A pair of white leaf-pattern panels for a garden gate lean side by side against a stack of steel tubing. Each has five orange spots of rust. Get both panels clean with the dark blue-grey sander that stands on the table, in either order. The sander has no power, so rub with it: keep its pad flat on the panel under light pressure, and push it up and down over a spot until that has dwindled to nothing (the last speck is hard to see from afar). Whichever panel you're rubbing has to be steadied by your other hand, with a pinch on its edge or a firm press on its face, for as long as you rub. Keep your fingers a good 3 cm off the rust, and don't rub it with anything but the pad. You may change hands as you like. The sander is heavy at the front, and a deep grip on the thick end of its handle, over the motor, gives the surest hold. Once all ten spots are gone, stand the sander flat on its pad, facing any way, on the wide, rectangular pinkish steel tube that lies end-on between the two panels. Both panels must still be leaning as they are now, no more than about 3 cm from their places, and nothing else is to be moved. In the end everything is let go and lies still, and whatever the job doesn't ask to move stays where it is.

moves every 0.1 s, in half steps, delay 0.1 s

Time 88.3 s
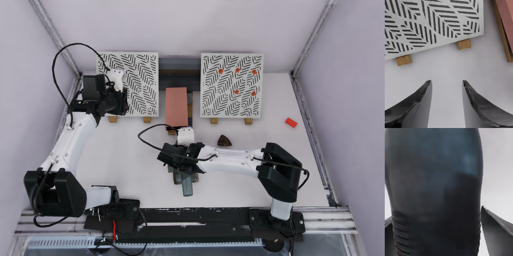C558 R498717340495578562599495514080 L436680387520566572596502471032

L501504501
L500504500
hold
hold
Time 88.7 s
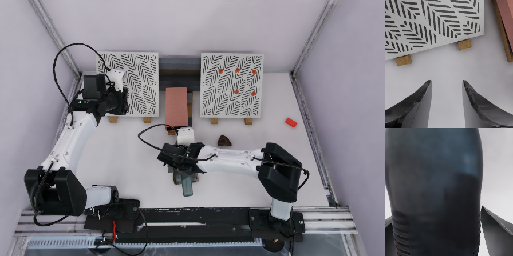C558 R498717340495578562599495514080 L436681387520566572596502471032

hold
R493502499
R489504500
R489504500499500501460
R489504500499500501460
R492506500500502500460
R499508501500504497460
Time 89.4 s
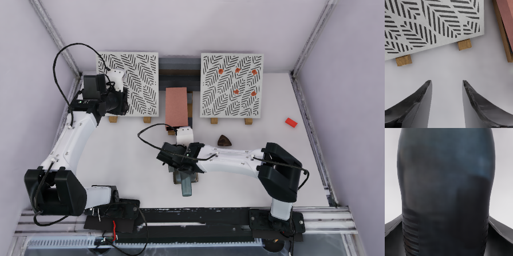C558 R497717340493579561599497515066 L436681387520566572596502471032

R499508501500504497460
R499506501500504497460
R499476504504504499490
R499448507507504499490
R500418511510504499490
